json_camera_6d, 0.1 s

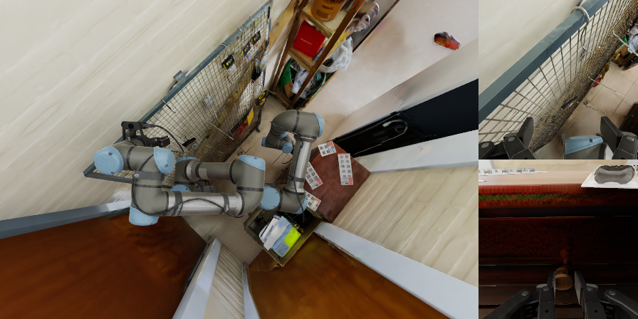R 534 20 1495, 66 67 33, -68 72 -10, 29. L -358 -96 787, 1 -34 94, 100 3 0, 88. Camera 1578, 0 -14 -99
{"right": {"position": [0.534, 0.020, 1.495], "rotation": [0.307, 0.162, -0.938, -0.685, 0.722, -0.099], "gripper": 0.029}, "left": {"position": [-0.358, -0.096, 0.787], "rotation": [0.024, -0.938, -0.345, 1.000, 0.026, 0.000], "gripper": 0.088}}

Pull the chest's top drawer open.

{"right": {"position": [0.522, 0.008, 1.497], "rotation": [0.305, 0.164, -0.938, -0.689, 0.718, -0.098], "gripper": 0.010}, "left": {"position": [-0.358, -0.096, 0.787], "rotation": [0.024, -0.938, -0.345, 1.000, 0.026, 0.000], "gripper": 0.088}}
